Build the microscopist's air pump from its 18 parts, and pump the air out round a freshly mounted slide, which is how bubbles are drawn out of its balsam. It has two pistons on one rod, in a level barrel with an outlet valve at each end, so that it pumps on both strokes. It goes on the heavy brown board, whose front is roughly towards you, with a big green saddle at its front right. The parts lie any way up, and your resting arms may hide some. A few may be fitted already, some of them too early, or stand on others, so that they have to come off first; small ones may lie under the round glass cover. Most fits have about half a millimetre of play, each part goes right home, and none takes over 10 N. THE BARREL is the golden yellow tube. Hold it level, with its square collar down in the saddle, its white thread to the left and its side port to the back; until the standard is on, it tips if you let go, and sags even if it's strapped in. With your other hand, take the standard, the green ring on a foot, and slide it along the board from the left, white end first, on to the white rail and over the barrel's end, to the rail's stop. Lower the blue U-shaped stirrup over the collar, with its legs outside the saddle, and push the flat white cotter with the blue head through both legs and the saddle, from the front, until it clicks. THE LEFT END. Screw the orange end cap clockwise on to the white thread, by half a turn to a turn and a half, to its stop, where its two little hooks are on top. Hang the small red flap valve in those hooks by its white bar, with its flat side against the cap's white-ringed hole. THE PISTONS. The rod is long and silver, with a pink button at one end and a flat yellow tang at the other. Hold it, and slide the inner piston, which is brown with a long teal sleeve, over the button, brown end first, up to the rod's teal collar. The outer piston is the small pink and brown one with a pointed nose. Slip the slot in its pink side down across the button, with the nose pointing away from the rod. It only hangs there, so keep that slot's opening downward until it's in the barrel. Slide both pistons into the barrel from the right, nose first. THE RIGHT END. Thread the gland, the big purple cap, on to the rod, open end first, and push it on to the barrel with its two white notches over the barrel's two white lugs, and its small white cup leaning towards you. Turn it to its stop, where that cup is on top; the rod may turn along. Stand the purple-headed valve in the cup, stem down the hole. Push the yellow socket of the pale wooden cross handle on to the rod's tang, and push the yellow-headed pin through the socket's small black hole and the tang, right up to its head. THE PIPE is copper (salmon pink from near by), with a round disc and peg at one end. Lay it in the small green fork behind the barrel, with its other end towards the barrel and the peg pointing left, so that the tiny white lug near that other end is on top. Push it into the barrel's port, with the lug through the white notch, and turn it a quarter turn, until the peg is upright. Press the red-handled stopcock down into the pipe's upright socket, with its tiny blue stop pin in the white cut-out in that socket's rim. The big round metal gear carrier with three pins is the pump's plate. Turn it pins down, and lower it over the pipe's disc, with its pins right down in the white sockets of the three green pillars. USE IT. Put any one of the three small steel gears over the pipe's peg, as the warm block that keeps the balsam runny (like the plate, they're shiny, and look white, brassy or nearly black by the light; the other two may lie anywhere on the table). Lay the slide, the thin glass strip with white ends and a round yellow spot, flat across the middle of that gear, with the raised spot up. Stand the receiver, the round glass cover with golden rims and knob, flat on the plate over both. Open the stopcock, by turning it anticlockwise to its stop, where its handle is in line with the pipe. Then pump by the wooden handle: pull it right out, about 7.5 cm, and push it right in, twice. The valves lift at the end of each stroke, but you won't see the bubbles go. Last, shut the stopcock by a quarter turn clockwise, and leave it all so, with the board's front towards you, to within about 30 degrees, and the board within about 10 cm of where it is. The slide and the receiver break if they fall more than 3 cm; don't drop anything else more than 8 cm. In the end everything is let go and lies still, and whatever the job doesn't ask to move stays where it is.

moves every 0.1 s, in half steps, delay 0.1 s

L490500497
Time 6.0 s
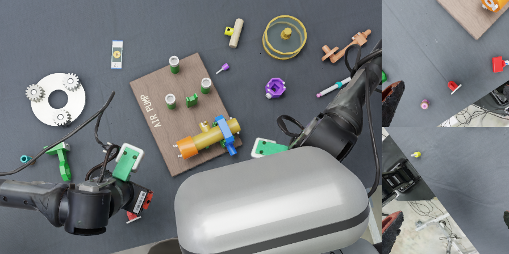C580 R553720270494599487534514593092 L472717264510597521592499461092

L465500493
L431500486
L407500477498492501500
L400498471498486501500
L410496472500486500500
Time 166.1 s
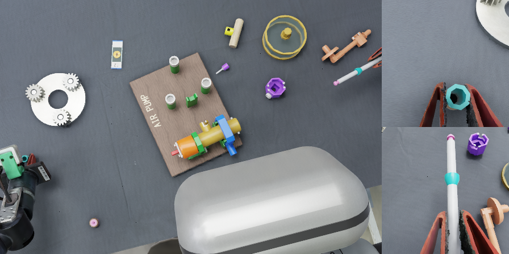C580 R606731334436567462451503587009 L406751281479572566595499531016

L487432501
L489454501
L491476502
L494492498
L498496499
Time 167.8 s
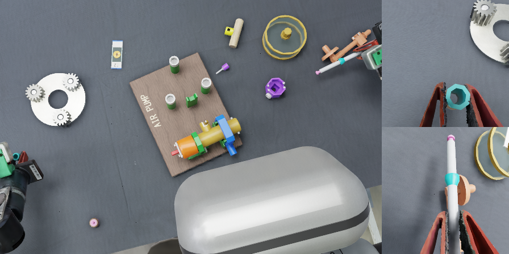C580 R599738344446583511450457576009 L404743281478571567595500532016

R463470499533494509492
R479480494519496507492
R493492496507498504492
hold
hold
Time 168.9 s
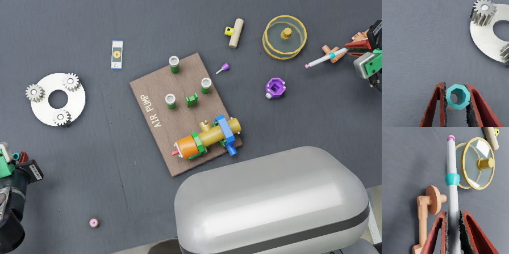C580 R593734345439575526451439562009 L404743281478571567595500532016

R457516491521490514492
R444514483525486517492
R436510475525486521492
R433504464526484526492
R432498451528482528492
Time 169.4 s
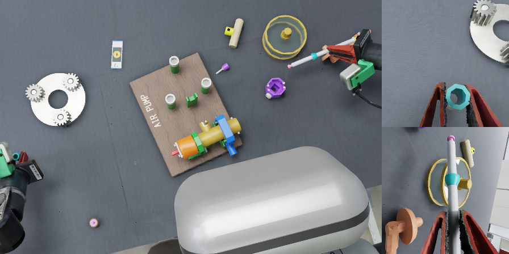C580 R580734342425556536458418539009 L404743281478571567595500532016

R433490441527484532492
R437482434524484533492
R443476427522484533492
R451470427520486534492
R459466427518486534492
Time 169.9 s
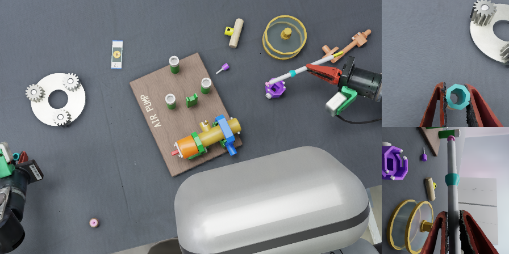C580 R567727328409522535481402511009 L404743281478571567595500532016

R470468432515488531492
R478472442510492525492
R483478456508494519492
R489486472503496513492
R493496488500498506492
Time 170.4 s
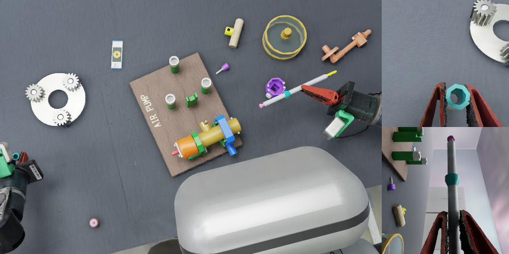C580 R562720316405500530500400500009 L404743281478571567595500532016

R493500494
R495500497
R495500497
R494500498
R494500498
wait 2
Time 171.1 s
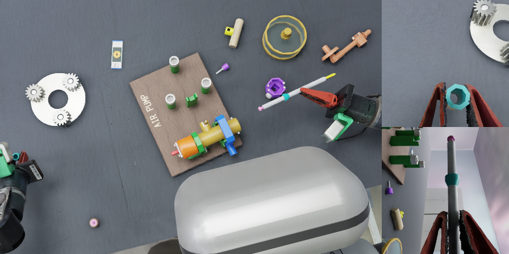C580 R562720315405499530501400500009 L404743281478571567595500532016

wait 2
L505500505501504502490
L521496524505514503490
L544490551511528505490
L571484577517542507490
L595476595525554509490
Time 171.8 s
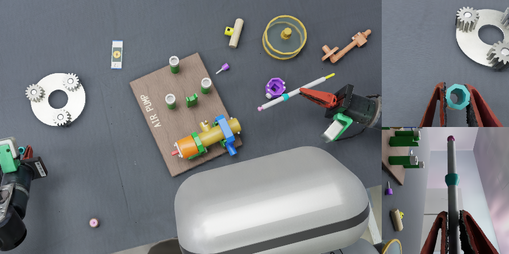C580 R562720315405499530501400500009 L411740288487566574599503515016

L619466606529564514490
L641456610534572519490
L664446607542580521490
L682438596549586527490
L695434576553588533490
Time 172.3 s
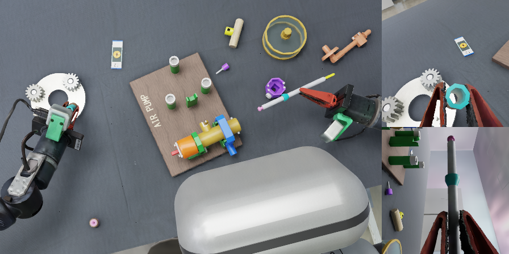C580 R562720315405499530501400500009 L445729312531541586585529455016

L705432554559590536490
L707434532564592540490
L701440508568592541490
L691450489572590540490
L676464474574586540490
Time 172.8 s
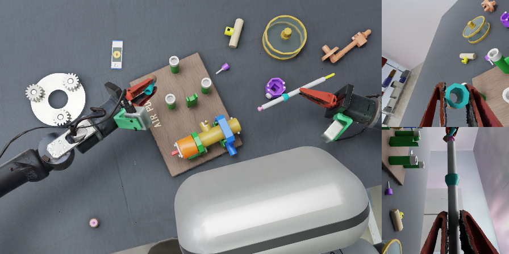C580 R562720315405499530501400500009 L492715316581520555516583446016

L661480464574584540490
L640492456575580538490
L619502457571576535490
L600510460564570531490
L581516468559564528490
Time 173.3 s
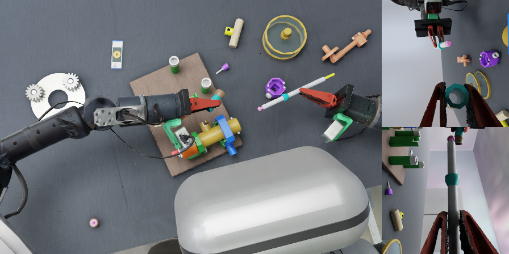C580 R562720315405499530501400500009 L522715304595532508468593516016

L565518472553556526490
L549518480544548522490
L537514487535538517490
L526512495526526513490
L518508496516516508490
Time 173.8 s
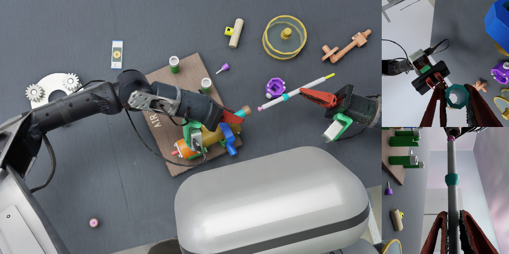C580 R562720315405499530501400500009 L532719299586549488467573560016

L508504500505508503490
L504502501
L501502502
hold
hold
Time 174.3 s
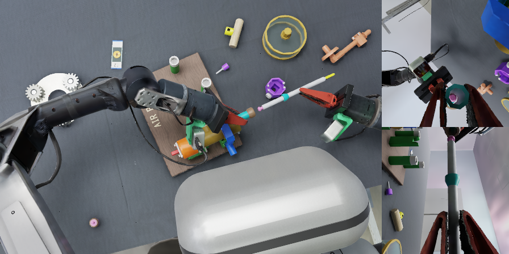C580 R562720315405499530501400500009 L532720299585551486468571563016

hold
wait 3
L504502501
L506504502
L508504500
L509504498
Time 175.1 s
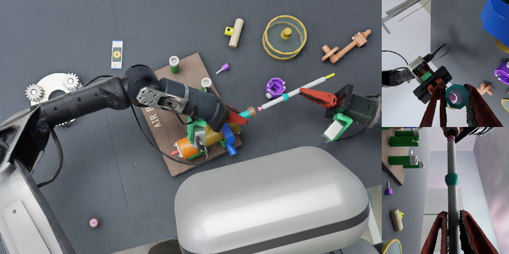C580 R562720315405499530501400500009 L533720299585551486468571563016

L508506500498500501490
L506506500
L504504499
hold
hold
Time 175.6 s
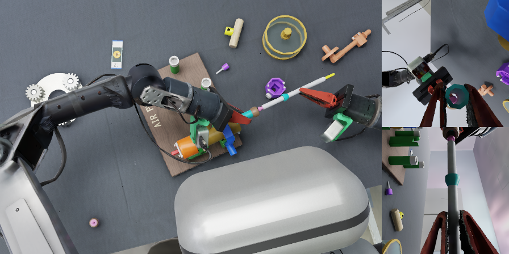C580 R562720315405499530501400500009 L535720300585551485468571563016

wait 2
L502502501
L503500503
L507498504
L505498503
L506498502
L505500503
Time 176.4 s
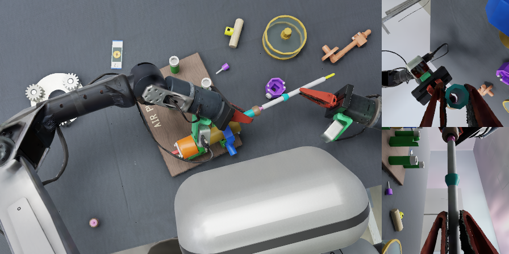C580 R562720315405499530501400500009 L536720300585551485468571563016

L505500503
L506500502
L508498502
L508498502
L510500503501498498490
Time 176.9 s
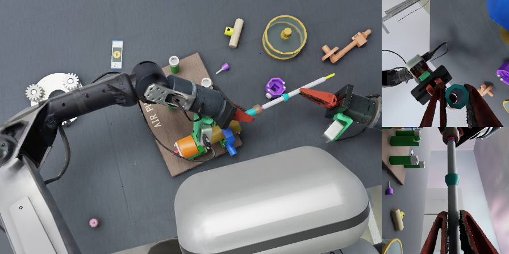C580 R562720315405499530501400500009 L537721301585551485468571562016

L507500504
L506498502
L507498504
L509498504
L507498504
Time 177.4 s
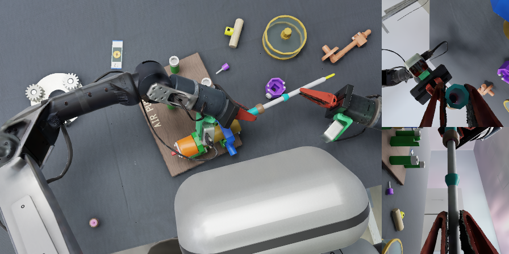C580 R562720315405499530501400501009 L538721301585551486467571562016

L504500501
hold
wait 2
L505496503
L509494506
L511496507
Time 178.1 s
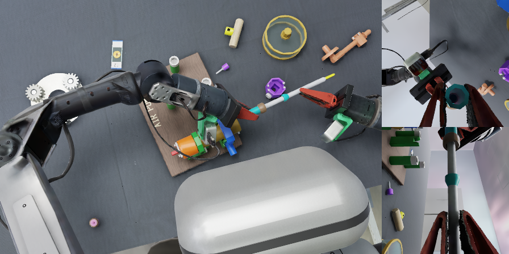C580 R562720315405499530501400501009 L539721302585551486467571562016

L511496505
L514496508
L516496510
L518496509
L516496508
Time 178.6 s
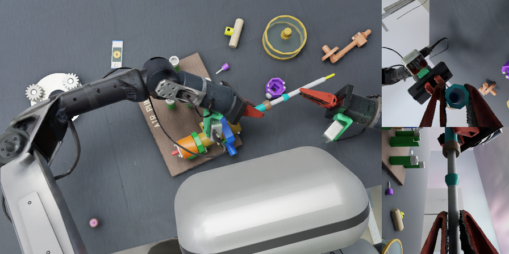C580 R562720315405499530501400501009 L542721303585551486467571562016

L516496508
L514496508
L513496507
L507498506
L507498504
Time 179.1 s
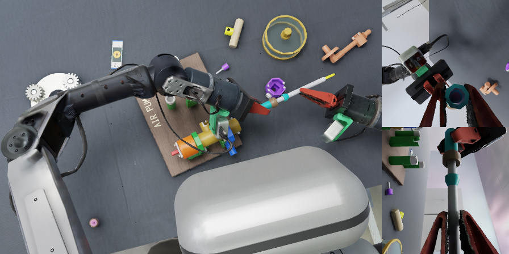C580 R562720315405499530501400501009 L545720305585551486467571562016

L507498504
L509496504
L509496506
L509496506
L509496504
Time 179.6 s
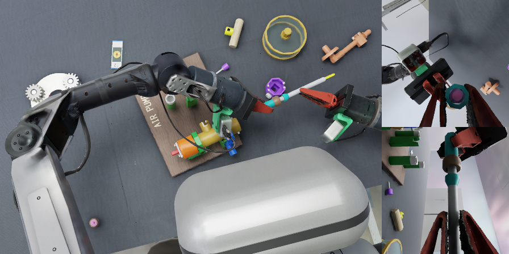C580 R562720315405499530501400501009 L547720306585551486467571562016

L507498504
L507496504
L507496504502500499490
L507494504
L509494504
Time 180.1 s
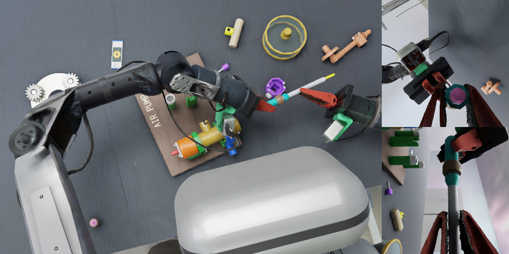C580 R562720315405499530501400501009 L548720306585551486468571562016

L509494504
L509494504
L507494504
L507494504
L507494504
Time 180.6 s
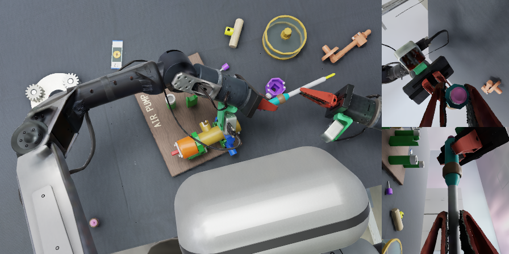C580 R562720315405499530501400501009 L549720307585551486467571563016

L508494502
L506494502
L506494502
L506494502
L506494502
L506496502
L504496501
L504496501
L504496501
L504498501501500498540
L504498501501500498540
L497504495500502500540
R505498503 L488508497499500502522
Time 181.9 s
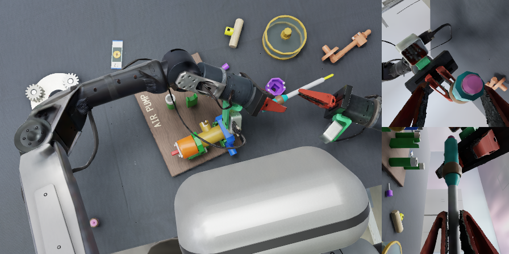C580 R561720315404499529501400500009 L552718307586549487469571563059

R507500504 L488508499498500501508
R505500503 L490508499
R503500503 L494506498
R503500503 L496504501
hold
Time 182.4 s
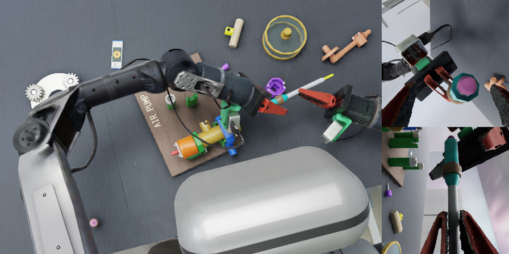C580 R561720315404499529502400500009 L550719308586550487469571563067

L487496501
L477490502501500502500
L472488503
L475486502
L479486503499502502500
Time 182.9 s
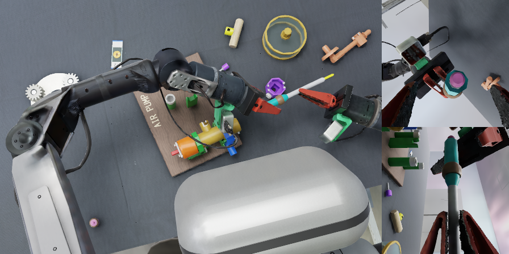C580 R561720315404499529501400500009 L546718308585550487468571563067

L481488501
L489490503
L482464504
L479436503
L482448506
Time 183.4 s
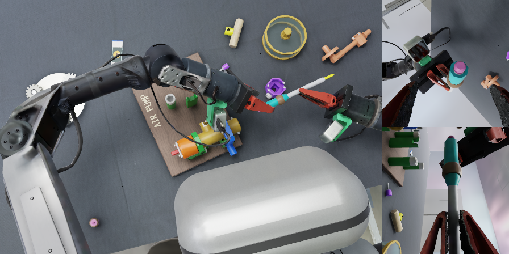C580 R561720315404499529501400500009 L542712308585550485468572562067

L490476506
L498494499
L501498496
L503498497
L503498497
L503498497
L503498497
hold
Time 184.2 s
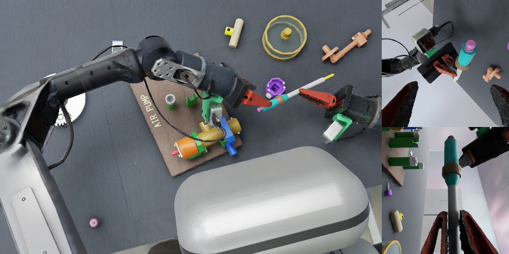C580 R561720315404499529501400500009 L541708309585551487468570563067

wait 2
L484508500493496502500
L437528496473484507500
L376554492451468514500
L323578480435456520500
L295586460424448523500
